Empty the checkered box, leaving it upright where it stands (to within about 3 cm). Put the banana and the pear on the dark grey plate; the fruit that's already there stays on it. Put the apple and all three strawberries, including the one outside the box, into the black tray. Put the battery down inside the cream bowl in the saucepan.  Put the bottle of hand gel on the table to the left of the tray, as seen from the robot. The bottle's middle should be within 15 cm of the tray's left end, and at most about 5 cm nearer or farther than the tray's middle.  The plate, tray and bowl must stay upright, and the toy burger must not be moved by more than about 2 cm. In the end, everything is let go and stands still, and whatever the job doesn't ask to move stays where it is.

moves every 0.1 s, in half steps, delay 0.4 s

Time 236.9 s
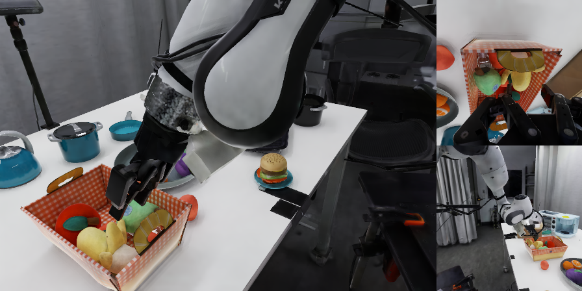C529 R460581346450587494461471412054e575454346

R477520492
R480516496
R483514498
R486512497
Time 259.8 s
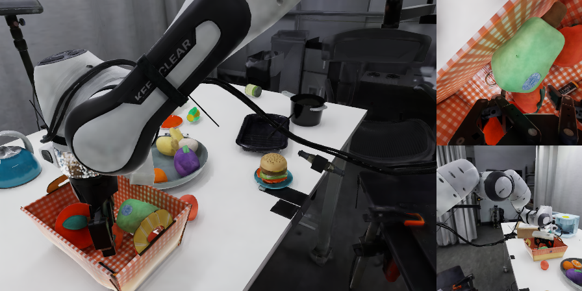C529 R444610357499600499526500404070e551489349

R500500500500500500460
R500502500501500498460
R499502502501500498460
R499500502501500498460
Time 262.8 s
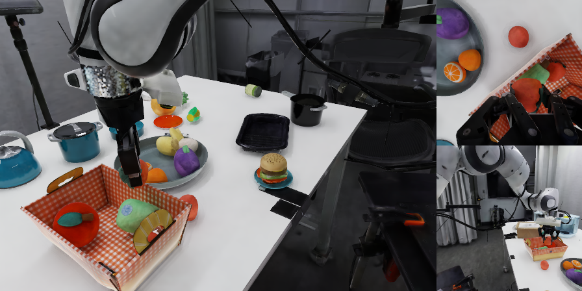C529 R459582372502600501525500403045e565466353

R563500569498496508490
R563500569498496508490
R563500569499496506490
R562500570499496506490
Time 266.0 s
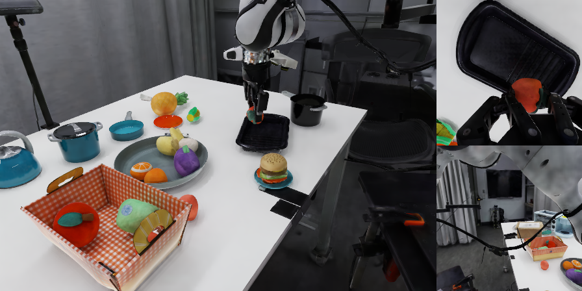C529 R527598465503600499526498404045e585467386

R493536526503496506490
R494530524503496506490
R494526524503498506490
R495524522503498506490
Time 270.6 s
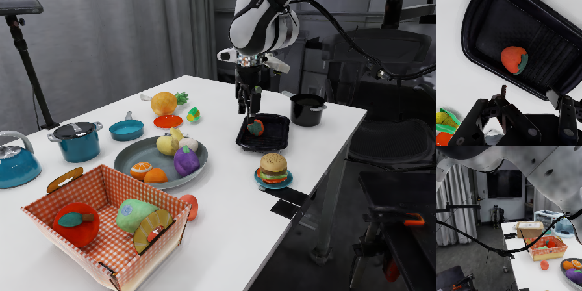C529 R518597464497600501527502404070e584468386

R474480415508534490500
R473482419509536491500
R475482420509534491500
R476482423510534490500
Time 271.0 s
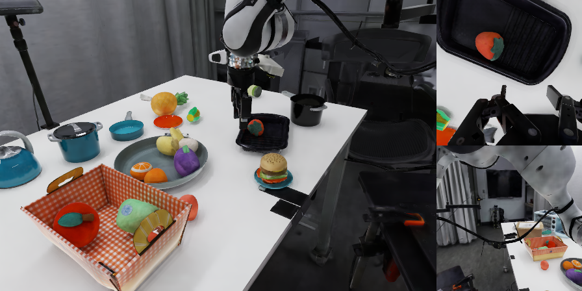C529 R512595452499600500515500401070e581465380

R475482425510534490500
R476482428510534490500
R476482428510534490500
R477482426510534490500
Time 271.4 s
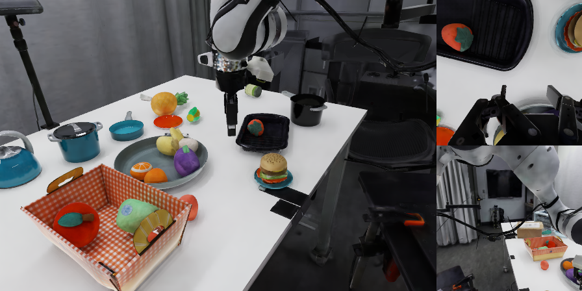C529 R505593436501600501497501400070e578461372

R479482427509534487500
R479480427509534487500
R478480428509534487500
R475478429511534488500
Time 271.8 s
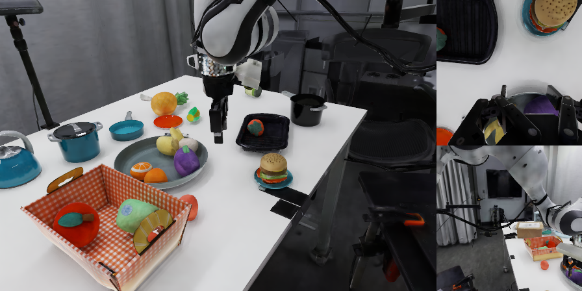C529 R498591425502600502482503402070e576460366

R472478430511534488500
R470478434511534488500
R467478434511534488500
R467480436511534488500
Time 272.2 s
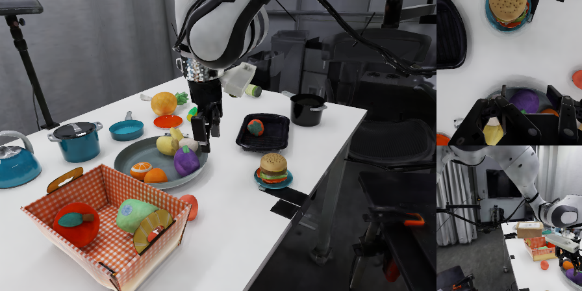C529 R492590412505600503467504406070e574458360

R464480437511534488500
R461482438514534487500
R458484439514534487500
R457488438514534487500
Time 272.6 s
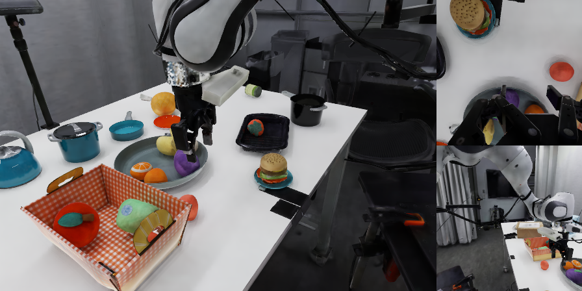C529 R486587398508600503453506412070e573458355

R456492439513534489500
R455496441513534489500
R453498440513534489500
R452504437513534489500
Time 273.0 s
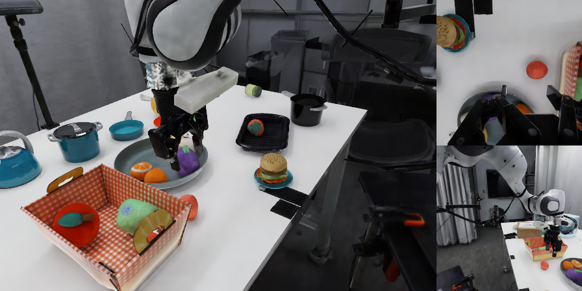C529 R480583383512599503438510422070e571459349

R451510435511536488500
R451520432510530490500
R451528432509524491500
R455538437507516492500
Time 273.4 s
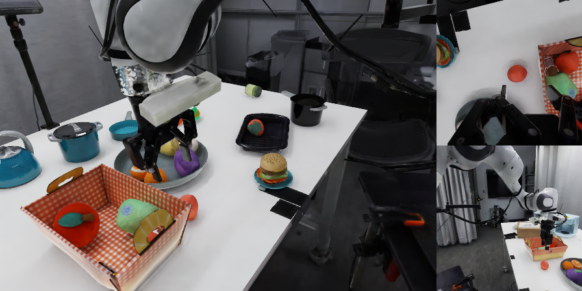C529 R475582373514599503428513431070e568460345

R462540445507512492500
R468540455506508494500
R477530471506508494500
R481526476503506495500
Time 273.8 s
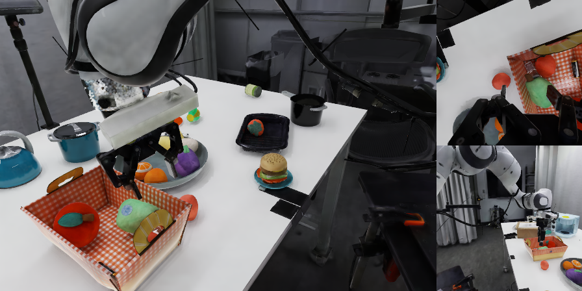C529 R469583361517598504421516441070e564465341

R484522480503506495500
R485522481503506495500
R487522482503506495500
R490522481503506495500
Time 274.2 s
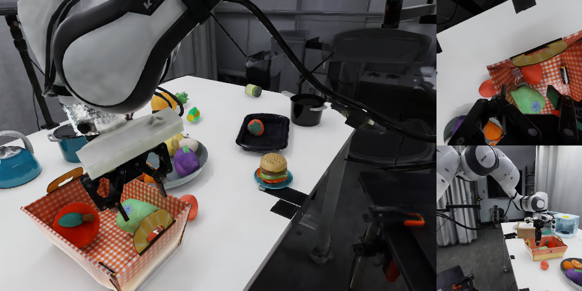C529 R465588354518598505420517442070e560469338

R489522483503506495500
R491520484505504496500
R491520484505504496500
R492516486505504496500
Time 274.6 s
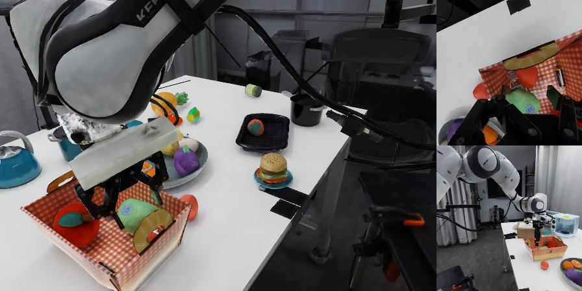C529 R463590352518598504420517442070e559471338

R491514491505506496500
R493510496505506496500
R495510497505506496500
R496508498505504496500
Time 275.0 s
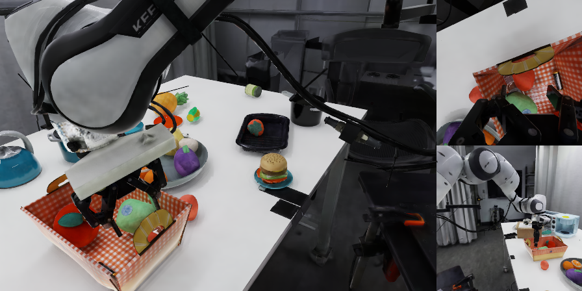C529 R462592350518598504420517442070e558473337

R496508498505504496500
R498508499505504496500
R497506501505502496500
R498502504
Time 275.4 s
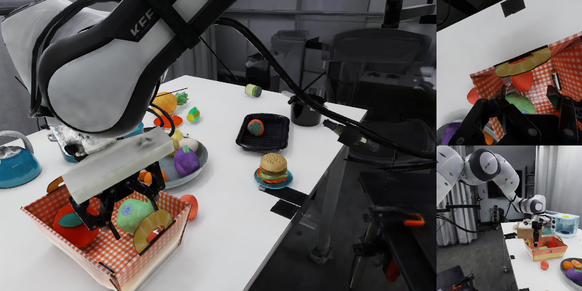C529 R462592349518598504420517443070e557474337

R499500506
R501498507
R502496508
R503498506
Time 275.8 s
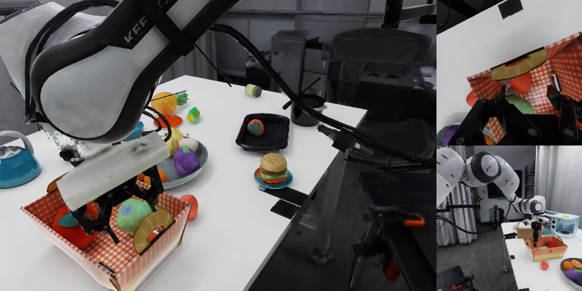C529 R462594348520598505419519444070e556475336

R503498504
hold
hold
hold
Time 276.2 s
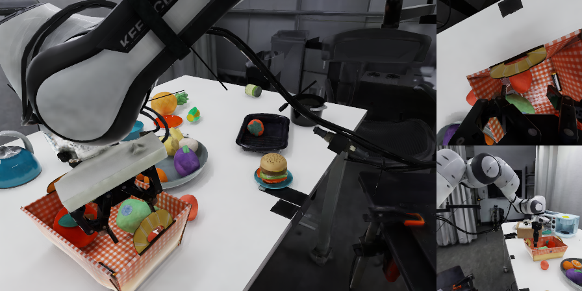C529 R461594349520598506419520445070e556476336

hold
hold
hold
hold
hold
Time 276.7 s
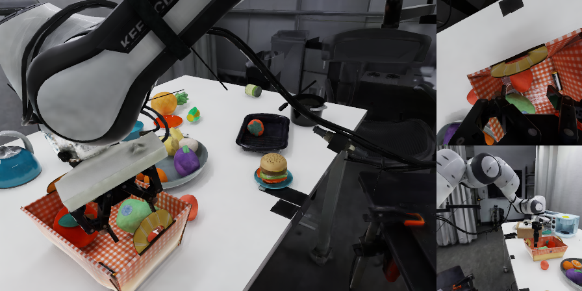C529 R461594349520598506419520445070e556476336

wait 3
R506514501504508500500
R507532504510516499500
R509542505510516499500
R505552507512514500500
R502552508509510500500
R499550511505506503500
R492536510504504505500
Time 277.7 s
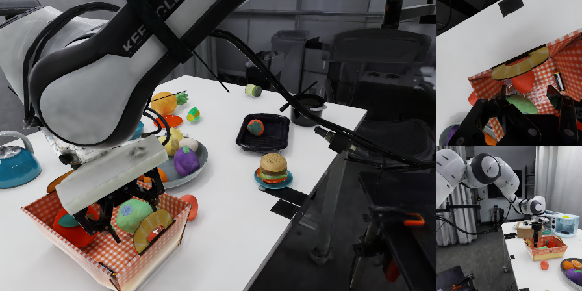C529 R462595349521597507418522448070e555477336

R492532510503502506500
R491528509502502505500
R492526507
R492526507
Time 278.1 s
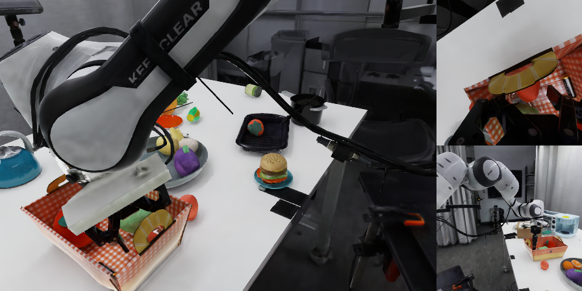C529 R465601349524597509416525452070e554479335

R492528507
R492526507502502505500
R492528507502502505500
R492528507
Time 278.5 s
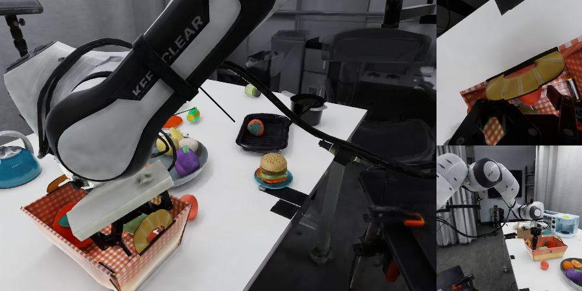C529 R465603350524597510416525452070e554480335

R492524507
R490520506
R490514506
R490512506
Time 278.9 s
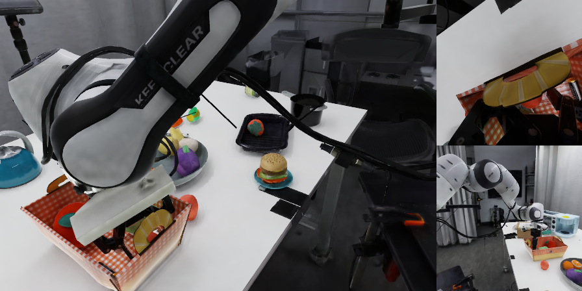C529 R466606350524597510416525452070e553481335

R488512505
R488512505
R491510504
R495508502
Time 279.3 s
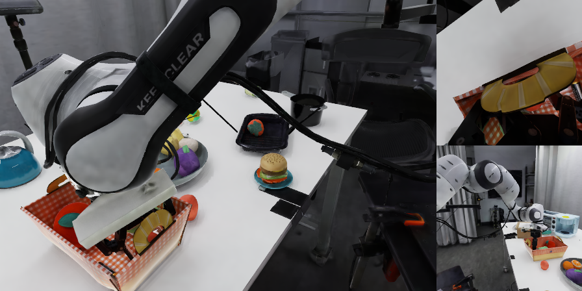C529 R466607350524597510416525452070e553481335

R497504501
hold
hold
hold
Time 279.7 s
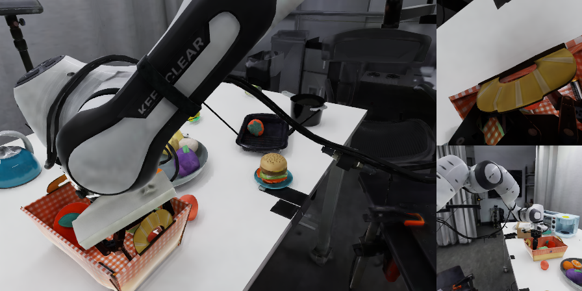C529 R465608351522597510415524453070e553482335

hold
R499498497500500500460
R501498498500500500460
R501498498500500500460
R501498498500500500460
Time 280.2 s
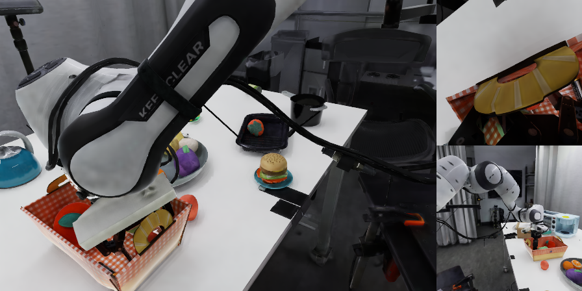C529 R464608351522597510415524453070e553482335

R501500498498500499460
R501500498498500499460
R501500498498500499460
hold
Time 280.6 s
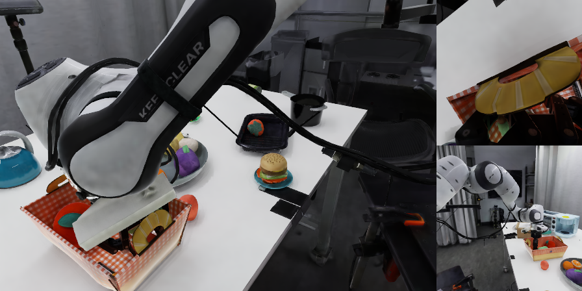C529 R464608351521597511415524453048e553482334

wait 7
R492478493
R483458486
R469422474499498502490
R458394464498496504490
R457366465497494505490
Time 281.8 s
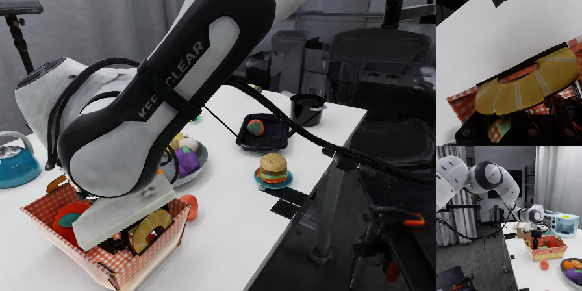C529 R464608351522597510415524453047e553482334

R463350473495492504490
R493380508496492503490
R523414542496492503490
R544450565497494501490
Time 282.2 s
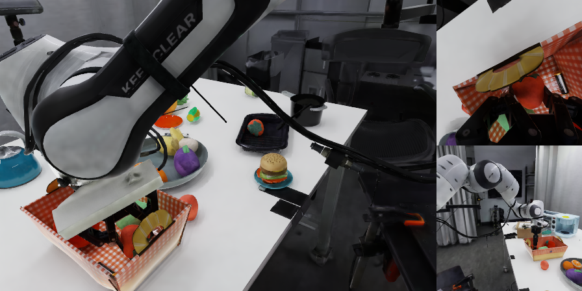C529 R460599348520597510415523452047e554480334

R562482582497494501490
R569496586499494502490
R570504581500494504490
R571504578499492506490
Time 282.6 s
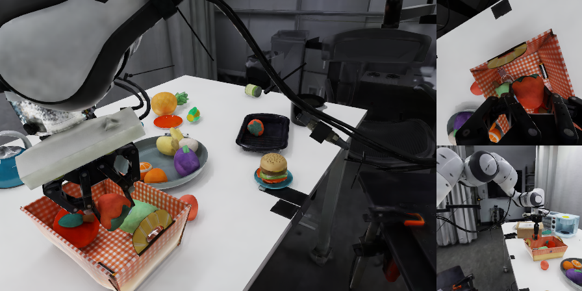C529 R456581348517598508416519449047e557474335

R571502575501492507490
R569498574501492507490
R571498575501492507490
R570496577501492507490
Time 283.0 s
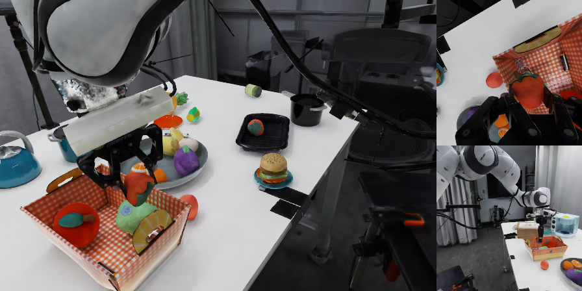C529 R465581362518598507417519448047e562467340

R570498577501492507490
R570498577501492507490
R567498578501490507490
R566498575501490507490
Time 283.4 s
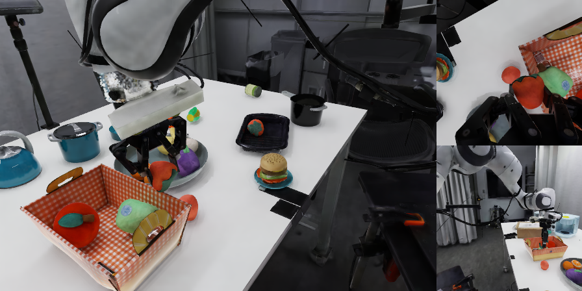C529 R473582372516599506417517446047e566462343

R564498574501490507490
R563498576501492507490
R563498573501492507490
R562498575501492507490
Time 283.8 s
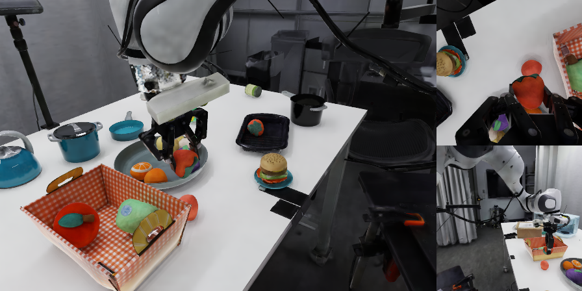C529 R482583384514599505418515445047e570458347

R562498575501492507490
R559496571500492509490
R558496573500492509490
R558498573500492509490
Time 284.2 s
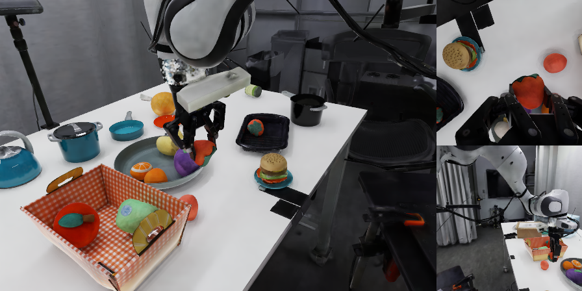C529 R490584396513599505419513443047e574456350

R557498570498492508490
R556498572498492508490
R556498572500492509490
R554498573501492507490
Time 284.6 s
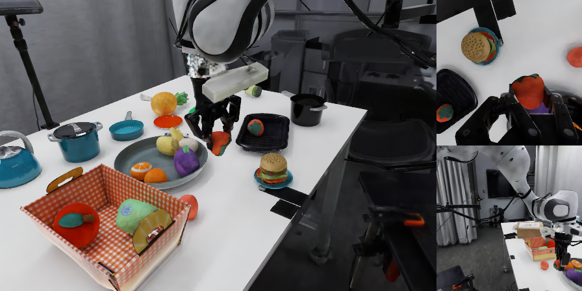C529 R499585407511599504420511441047e577454354

R555498571501492507490
R554498573501492507490
R552498572500492509490
R553500574500492509490
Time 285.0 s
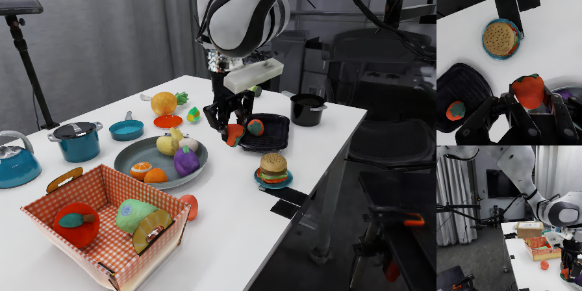C529 R509587420509600503422509438047e580453359

R554500577501492507490
R552502576501492507490
R551504578502492508490
R550508580502492508490
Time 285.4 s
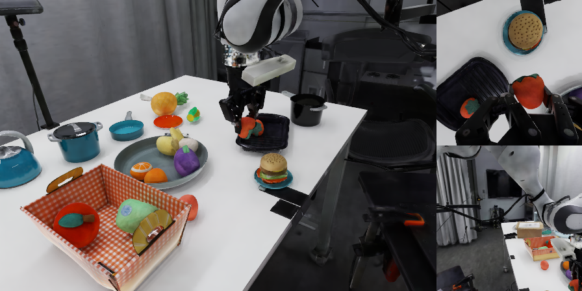C529 R518587431507600501423506437047e583453363

R549510581502492505490
R546520582502492505490
R542528587502492505490
R537532586502492505490
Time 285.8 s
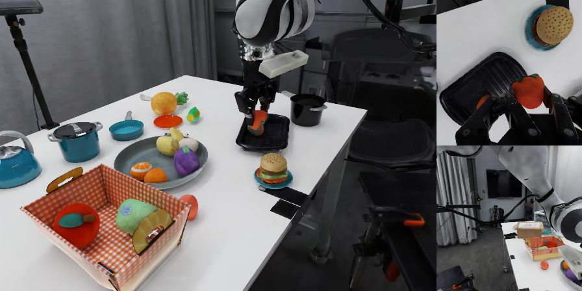C529 R527587442505600500424503435047e585454368

R531548585502492505490
R524558581503492506490
R516562575503492506490
R505552557503494504490
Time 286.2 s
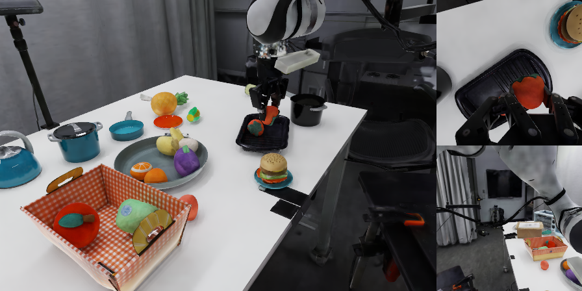C529 R535589451503600499425501434047e587455372

R499548547503494504490
R493542542505496503490
R491540538505496503490
R492536535505496503490
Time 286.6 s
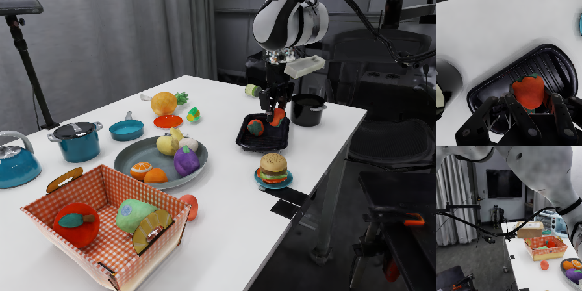C529 R541596461502600498427500432047e586460379

R492532532504496505490
R493528530504496505490
R494524528503496504490
R495522527
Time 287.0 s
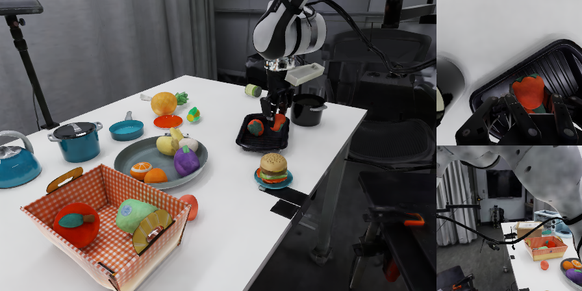C529 R543603465502600498427500432047e584465383

R493522526
R492520523
R491516520
R490510518505498503490
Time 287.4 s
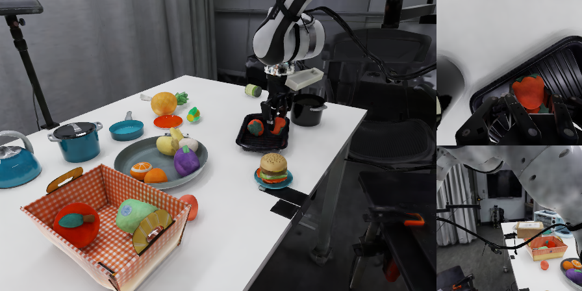C529 R543606467501600498427499431047e584467385

R490506518505498503490
R490504515505498503490
R492504511
R495504509
